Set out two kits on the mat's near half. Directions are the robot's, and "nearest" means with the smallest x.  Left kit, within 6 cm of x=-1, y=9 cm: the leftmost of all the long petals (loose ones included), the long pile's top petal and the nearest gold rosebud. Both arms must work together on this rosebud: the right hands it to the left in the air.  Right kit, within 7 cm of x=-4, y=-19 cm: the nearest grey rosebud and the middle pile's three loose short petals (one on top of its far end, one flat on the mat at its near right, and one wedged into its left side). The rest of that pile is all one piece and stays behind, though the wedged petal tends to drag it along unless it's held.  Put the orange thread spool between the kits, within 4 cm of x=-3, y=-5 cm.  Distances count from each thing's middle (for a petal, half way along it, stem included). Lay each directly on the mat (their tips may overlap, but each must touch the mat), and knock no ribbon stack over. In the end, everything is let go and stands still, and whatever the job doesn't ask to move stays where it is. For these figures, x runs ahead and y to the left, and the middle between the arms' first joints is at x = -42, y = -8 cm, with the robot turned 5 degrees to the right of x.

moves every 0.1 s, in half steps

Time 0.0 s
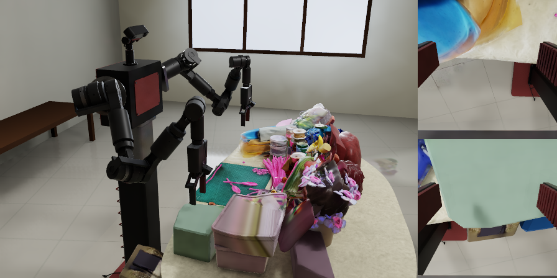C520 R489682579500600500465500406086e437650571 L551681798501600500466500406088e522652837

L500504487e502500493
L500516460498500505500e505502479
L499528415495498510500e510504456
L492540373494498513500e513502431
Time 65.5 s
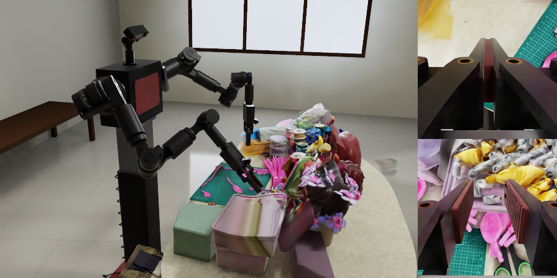C520 R553694627563576486474503403030e445650583 L552697764501600500517499402000e535636836

R499504496488494468500
R497504499490494472500
R497506499491494476500e464508477
R498506501495496487500e487496481
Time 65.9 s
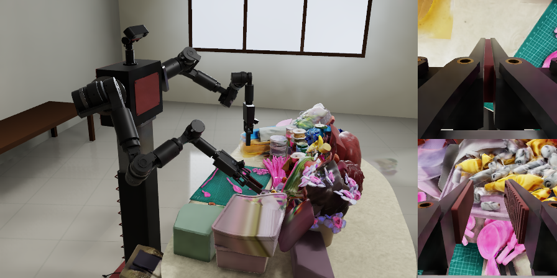C520 R553695626579559483478501402030e434654578 L552697764501600500517499402000e535636836

R499506498
R502504499
R502504499
R502504499
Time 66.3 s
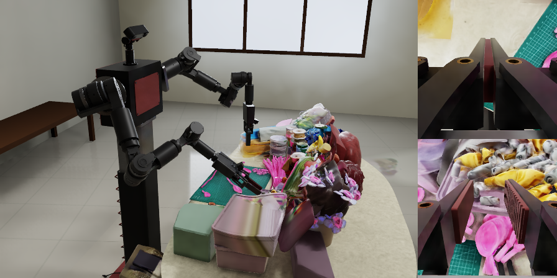C520 R553697626580558484479501402030e433654577 L552697764501600500517499402000e535636836

Re509492495
Re509490495
hold
hold
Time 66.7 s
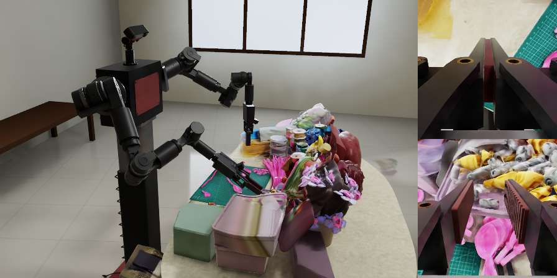C520 R553696626580558483479501402030e434653576 L552697764501600500517499402000e535636836

hold
R501504502
R503508501
R503512501
R503512501
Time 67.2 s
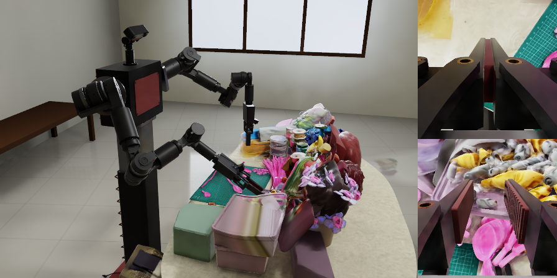C520 R554697625580557483479500402031e434653576 L552697764501600500517499402000e535636836

R501510502
R503512501e511490496
R504508501500500500495e511488496
R505506502500500500495
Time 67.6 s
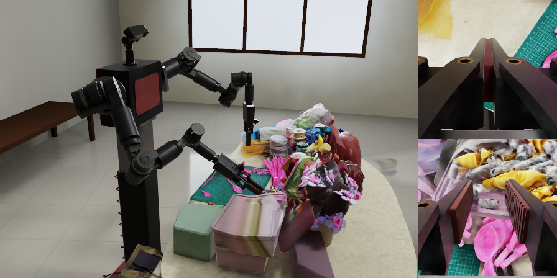C520 R554698626581557483479500402032e435652576 L552697764501600500517499402000e535636836

R505504502500500500492
R500502500500500500492
R500500500500500500492
R499500498500500500492
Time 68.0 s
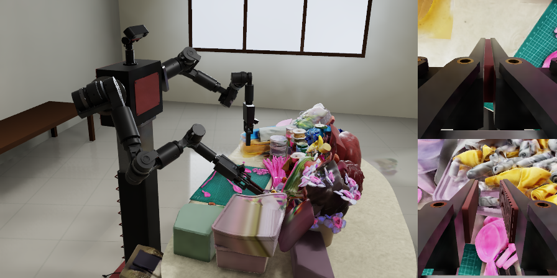C520 R554699626580557483479501402020e435652576 L552697764501600500517499402000e535636836

R499500498500500500492
R500502500500500500495
R501500502500500500495
R496488501500500500506
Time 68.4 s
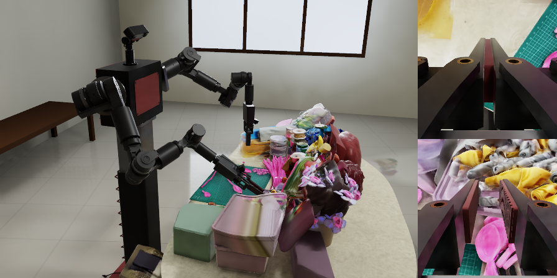C520 R554699626580557483479500402020e435652576 L552697764501600500517499402000e535636836

R491478499
R494482500
R491484503
R484480504e513482489
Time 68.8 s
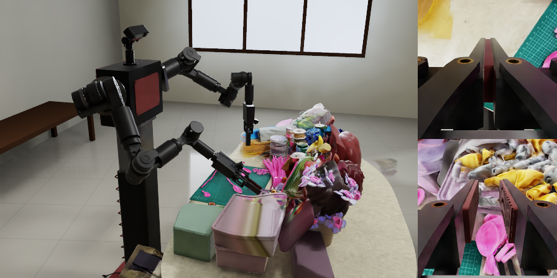C520 R552696627580558483479501402020e435651575 L552697764501600500517499402000e535636836

R485480505e516478486
R485480505
R481478505
R489486504
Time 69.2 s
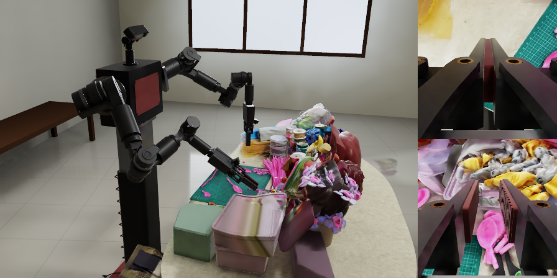C520 R548691628580557483479500402020e437648573 L552697764501600500517499402000e535636836

R497496503
Re509488495
Re509488495
hold
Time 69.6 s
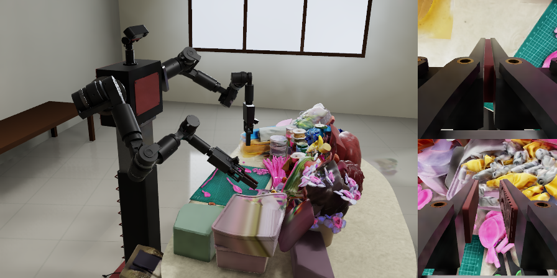C520 R548691628580557483479501402020e438647572 L552697764501600500517499402000e535636836

hold
hold
R497506503499498503500e502498499
R485518512497492510500e500500500
R470536524494486519500e498502501
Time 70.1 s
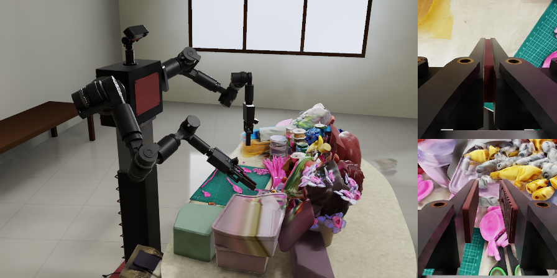C520 R546694630578561485484497401020e438647572 L552697764501600500517499402000e535636836

R455548535492480526500e496504501
R441554547494472530500e494506500
R431554555495466532500e491506499
R423550562495462532500e494506500
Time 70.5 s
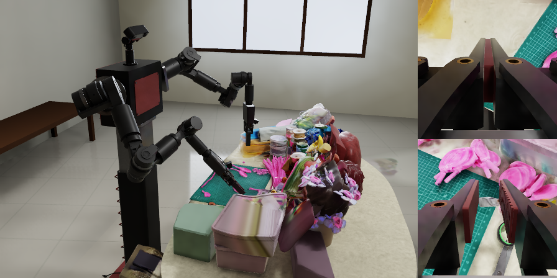C520 R533705639564576497509489401020e437648572 L552697764501600500517499402000e535636836

R419542565498460530500e494506500
R419532565501460527500e494506500
R424522561502462523500e494506500
R436514553502468518500e496504501
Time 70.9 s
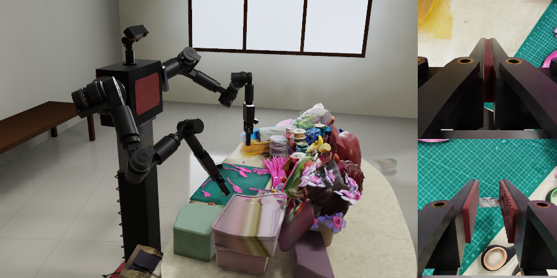C520 R517711652547587513540492409020e436649572 L552697764501600500517499402000e535636836

R452506539503476514500e498502501
R470502524503486508500e497502499
R488500509e497500499
hold
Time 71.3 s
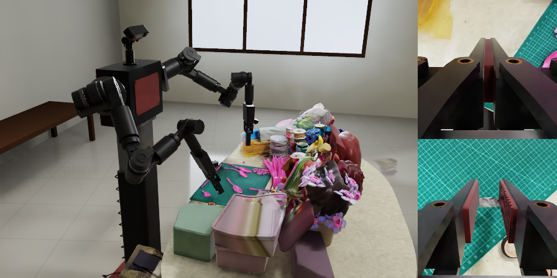C520 R512712657542589518548496412020e435649573 L552697764501600500517499402000e535636836

hold
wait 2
R498512501
R499524503
R498516501
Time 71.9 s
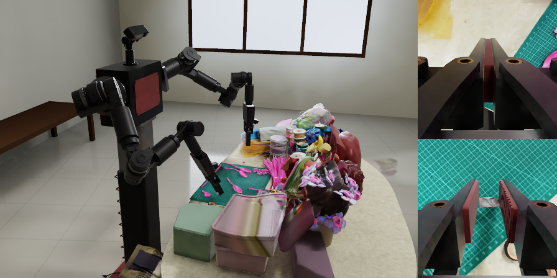C520 R512714657541589519548496412020e434650573 L552697764501600500517499402000e535636836

R498514501e503490490
R500518500e505488490
R498518501
R499516498
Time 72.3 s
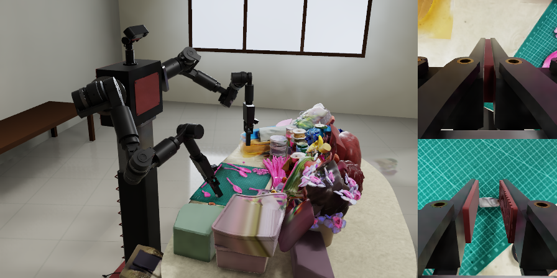C520 R511717659541589520549497413020e434649572 L552697764501600500517499402000e535636836

R500508500500500500514
R500502500500500500512e505494496
R500502500500500500509
hold
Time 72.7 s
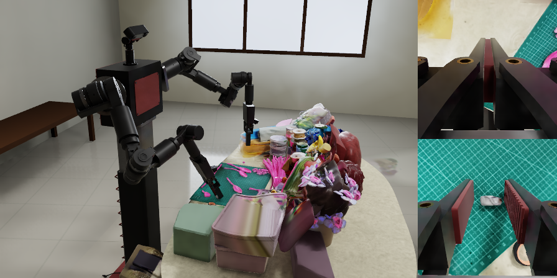C520 R511718659541589520549497413030e434649572 L552697764501600500517499402000e535636836

hold
hold
R499490498
R500478500
R500472500
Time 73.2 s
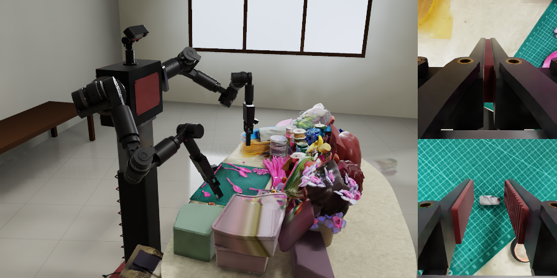C520 R511717658541589519548497413030e435648571 L552697764501600500517499402000e535636836

R502470499e522474490
R502478499e521472488
R504478499500500500495
R502478499500500500495
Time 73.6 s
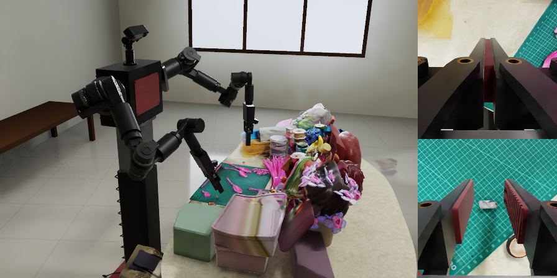C520 R511711658541589519548497412028e439644570 L552697764501600500517499402000e535636836

R500486500500500500492
R500494500500500500493e507490495
R500500500500500500495e505492496
hold
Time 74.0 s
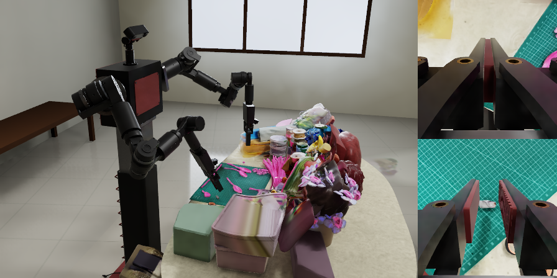C520 R511709658541589519548497412019e440642569 L552697764501600500517499402000e535636836

hold
hold
R511500494503502497500
R521498486509504495500
R521500482509506495500
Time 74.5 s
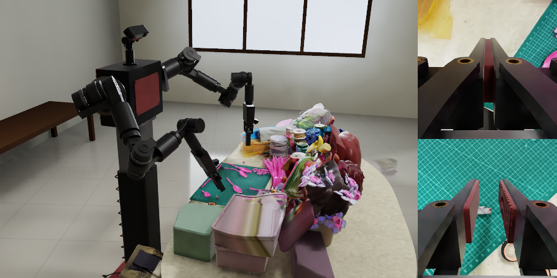C520 R514709657544587522546499411019e438641566 L552697764501600500517499402000e535636836

R514502484506506498500
R514500486506504498500e495476474
R520498484509506495500e491472469
R522500479509506495500
